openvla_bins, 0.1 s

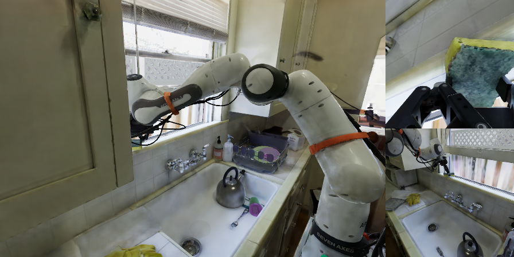R -280 76 898, -17 78 60, -95 3 -30, 57. Camera 626, 3 -96 -29

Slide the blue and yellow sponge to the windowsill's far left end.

128 128 128 128 128 128 70
